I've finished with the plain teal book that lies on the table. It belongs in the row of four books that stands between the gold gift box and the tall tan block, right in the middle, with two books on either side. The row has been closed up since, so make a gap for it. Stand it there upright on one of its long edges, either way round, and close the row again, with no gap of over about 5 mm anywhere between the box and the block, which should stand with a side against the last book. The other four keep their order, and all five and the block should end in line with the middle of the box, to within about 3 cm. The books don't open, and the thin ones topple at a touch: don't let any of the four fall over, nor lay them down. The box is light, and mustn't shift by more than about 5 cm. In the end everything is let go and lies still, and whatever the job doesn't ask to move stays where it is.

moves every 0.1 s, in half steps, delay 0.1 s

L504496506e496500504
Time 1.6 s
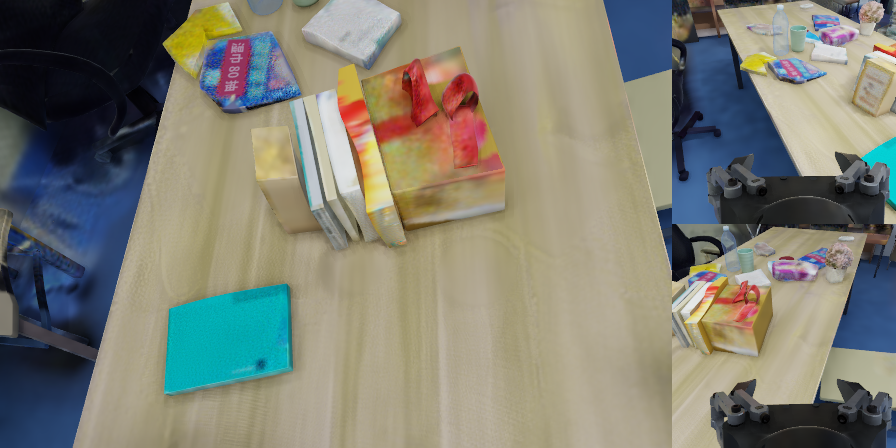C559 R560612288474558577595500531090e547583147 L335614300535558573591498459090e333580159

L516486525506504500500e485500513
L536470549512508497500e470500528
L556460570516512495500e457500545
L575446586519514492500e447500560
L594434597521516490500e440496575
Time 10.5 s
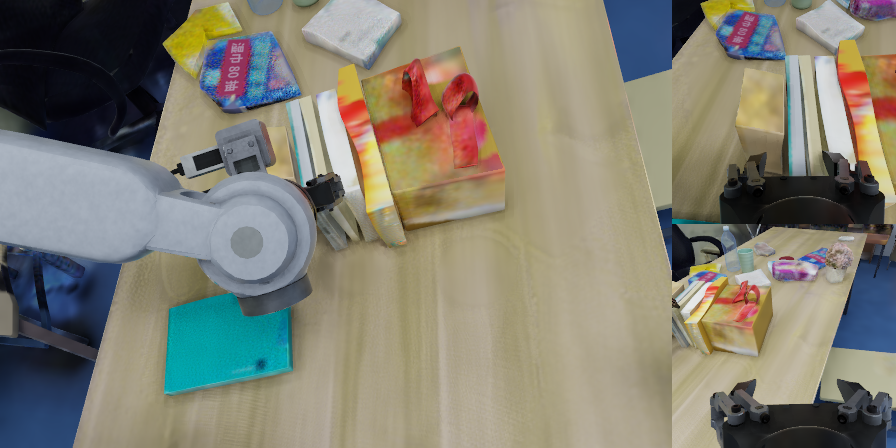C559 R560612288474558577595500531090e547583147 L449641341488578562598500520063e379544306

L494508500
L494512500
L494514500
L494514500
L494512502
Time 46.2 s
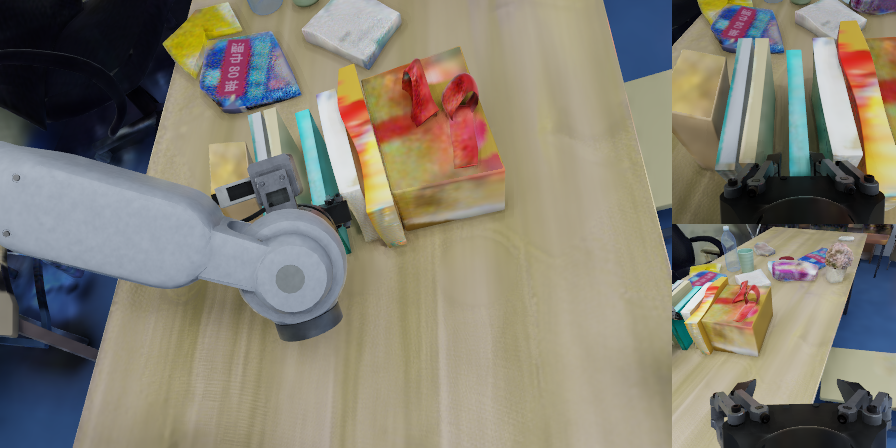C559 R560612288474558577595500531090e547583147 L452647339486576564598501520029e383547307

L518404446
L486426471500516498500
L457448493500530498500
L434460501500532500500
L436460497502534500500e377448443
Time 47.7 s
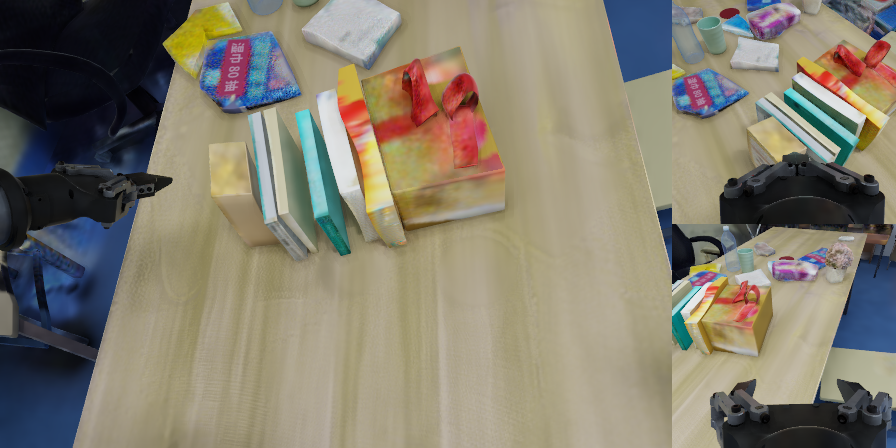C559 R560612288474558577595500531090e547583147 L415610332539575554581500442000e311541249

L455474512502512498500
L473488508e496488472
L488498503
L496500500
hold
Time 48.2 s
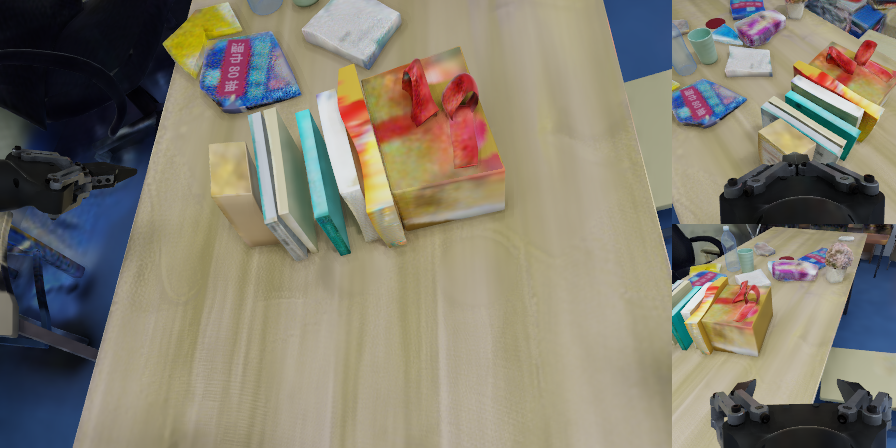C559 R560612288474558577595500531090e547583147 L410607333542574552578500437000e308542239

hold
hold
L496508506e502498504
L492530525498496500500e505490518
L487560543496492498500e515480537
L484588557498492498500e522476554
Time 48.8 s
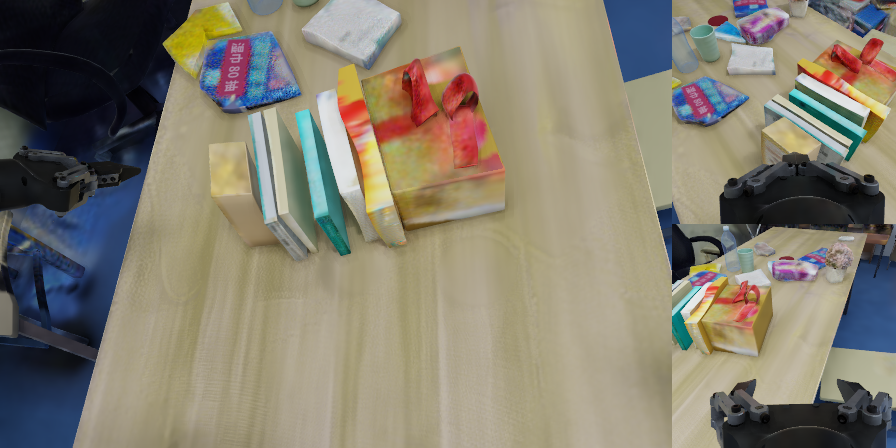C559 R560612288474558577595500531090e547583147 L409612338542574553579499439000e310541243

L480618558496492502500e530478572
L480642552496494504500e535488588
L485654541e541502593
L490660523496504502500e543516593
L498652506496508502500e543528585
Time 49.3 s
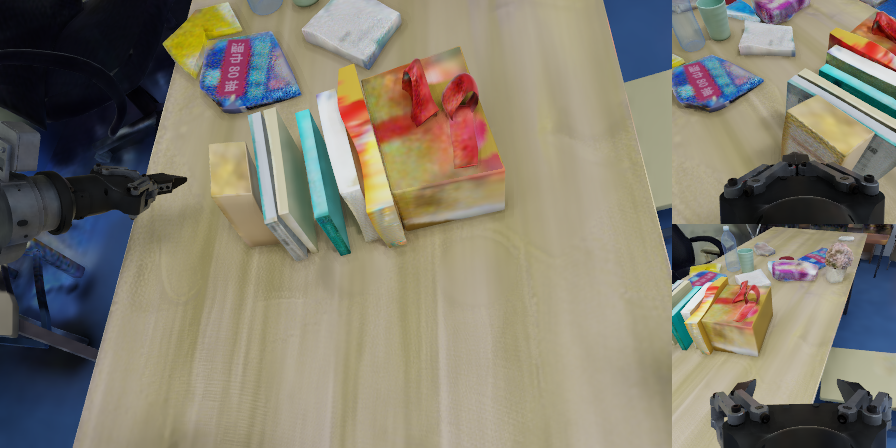C559 R560612288474558577595500531090e547583147 L407645351540574554581500441000e318539262

L502632496498508502500e540534573
L507602487500508500500e532532556
L505564488e521522532
L501528492e509510513
L500506500
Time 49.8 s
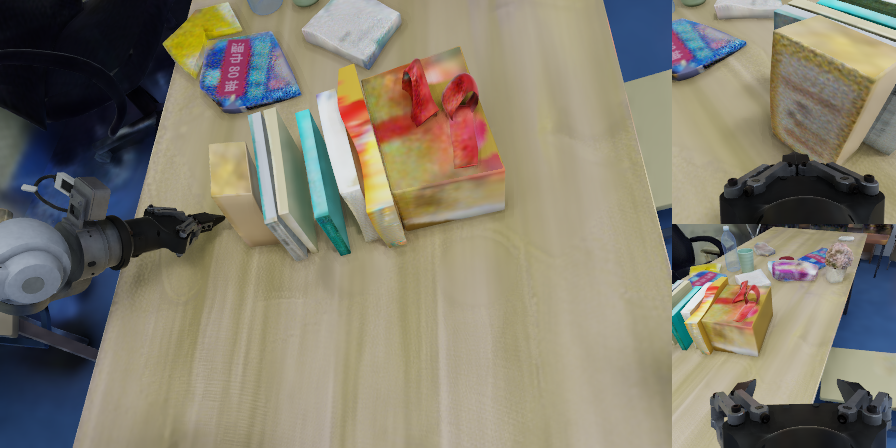C559 R560612288474558577595500531090e547583147 L408666349543574552578499437000e325544275

hold
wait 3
L512500501
L524500502
L520498502
L520498502
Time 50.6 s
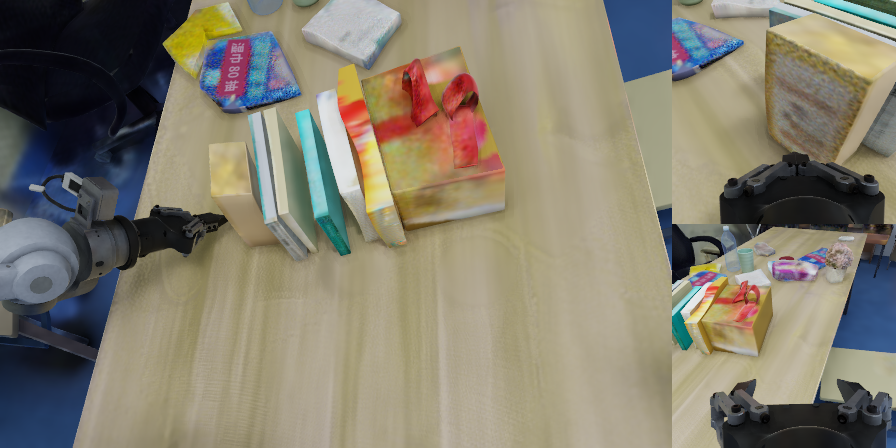C559 R560612288474558577595500531090e547583147 L410666350542574552577500437000e327544277

L524498504
L533496505
L531498508
L535496505
L535494505
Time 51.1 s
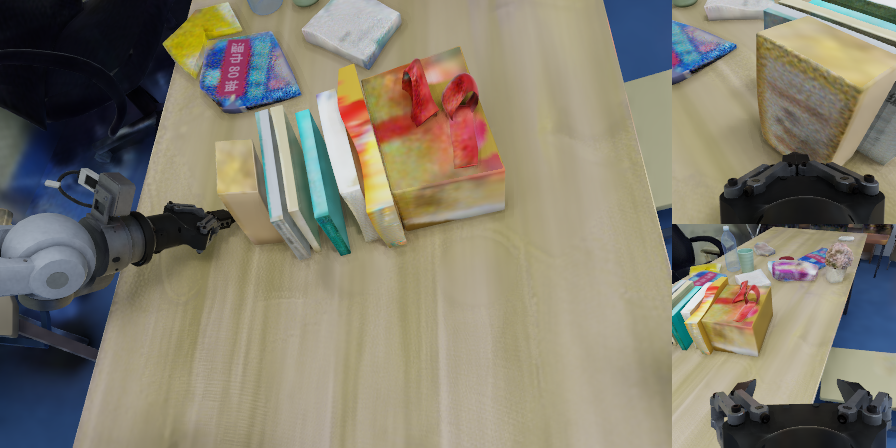C559 R560612288474558577595500531090e547583147 L416667351542575552578500437000e330545281

L535494505
L535494507
L537494507
L537494505
L537494505
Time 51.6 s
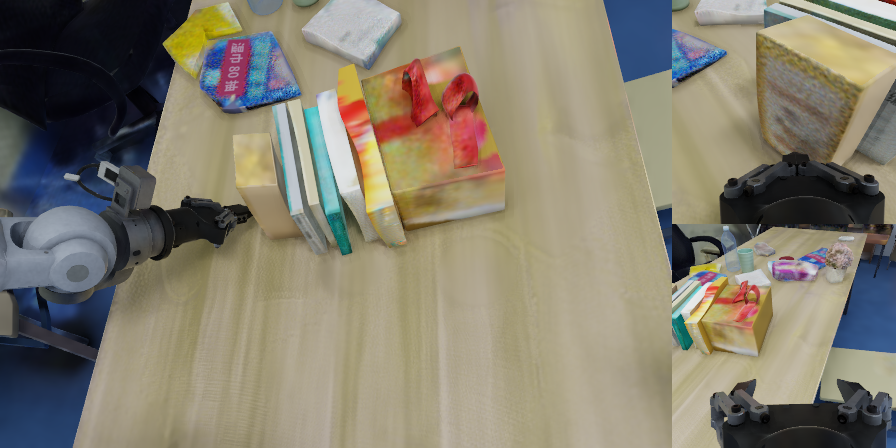C559 R560612288474558577595500531090e547583147 L422667352541575552578500437000e333545284

L539494505
L504468498
L471442490
L457418493500500500540
L461412491500500500540
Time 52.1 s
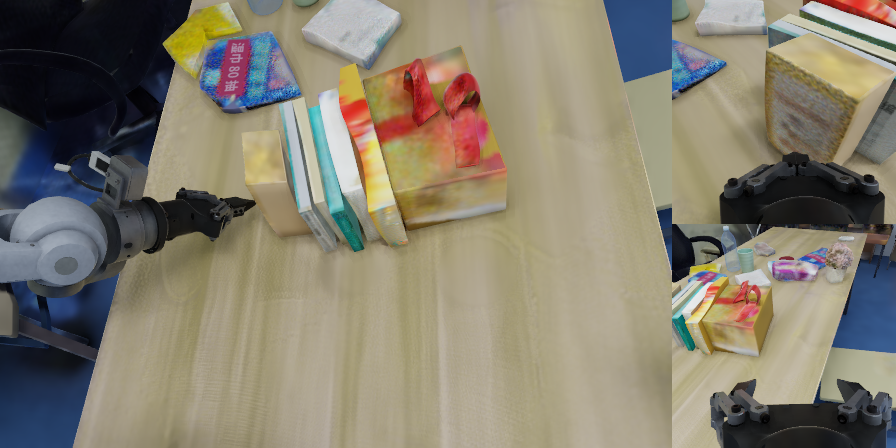C559 R560612288474558577595500531090e547583147 L419658352542575551578500437008e330541280

L469400494502500498540
L467406491500500500533
L484440495500500498520
L498478500502500498510
L500502496
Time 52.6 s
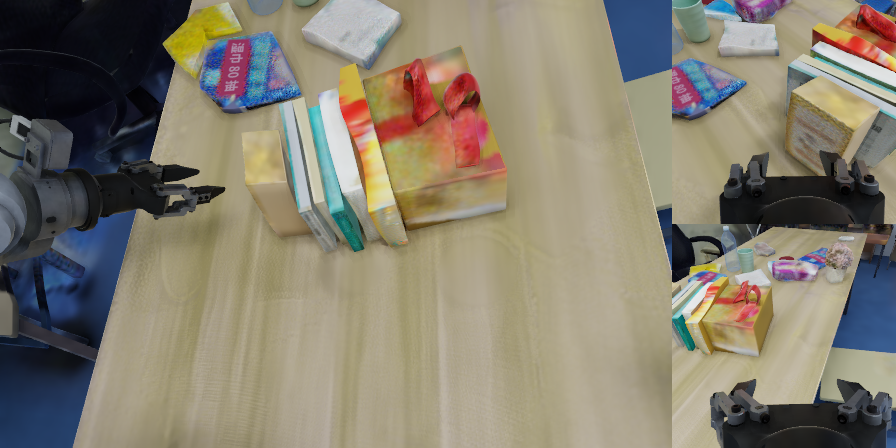C559 R560612288474558577595500531090e547583147 L414641351542574552578500437060e322535267

hold
hold
hold
hold
hold
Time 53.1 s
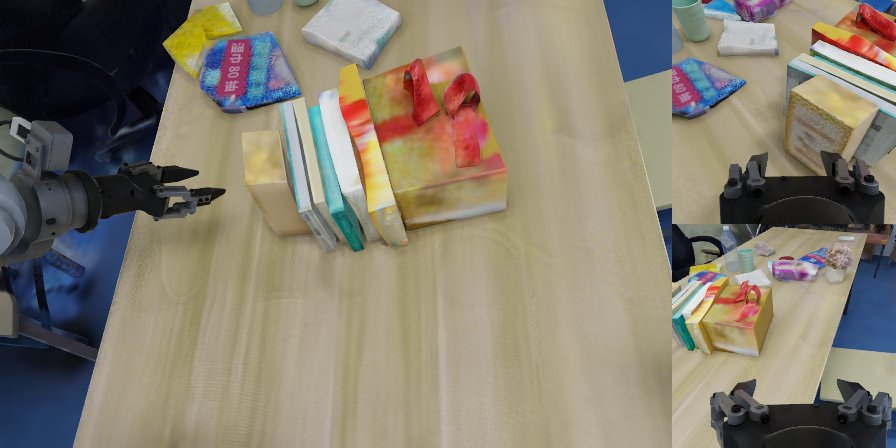C559 R560612288474558577595500531090e547583147 L414641350543574552577500437060e322535267

hold
hold
hold
hold
hold
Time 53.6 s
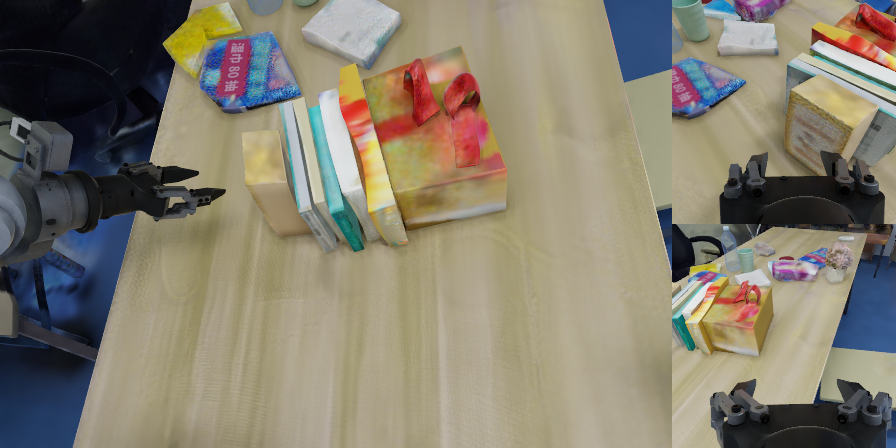C559 R560612288474558577595500531090e547583147 L414641350543574552577500437060e321535267

hold
hold
hold
hold
hold
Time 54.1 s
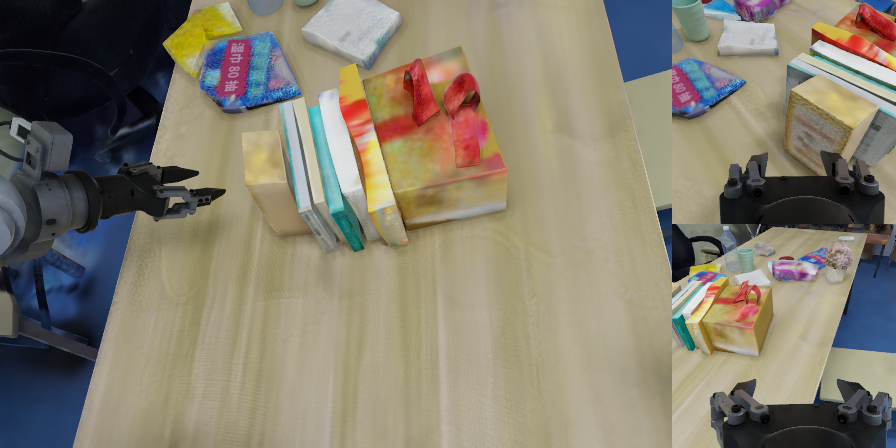C559 R560612288474558577595500531090e547583147 L414641350543574552577500437060e321535267

done
